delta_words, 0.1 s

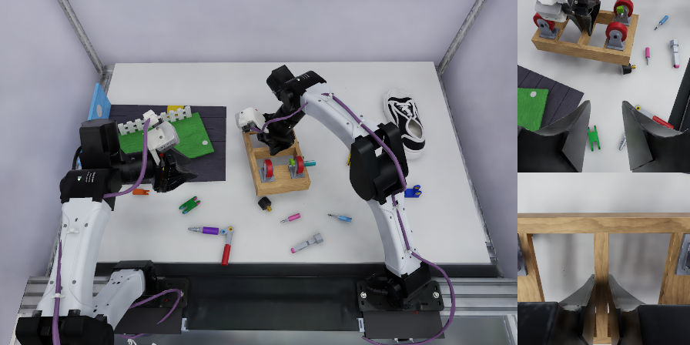R 17 867 549, -53 83 -15, -20 5 98, 12. L -165 706 405, 85 34 40, 43 0 -90, 35. Camera 955, -2 88 48, 100 2 0

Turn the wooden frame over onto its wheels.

R left 9 up 54 near 1 tipaway 2 cw 2 tipleft 15 close 12 L right 0 tipaway 0 close 1
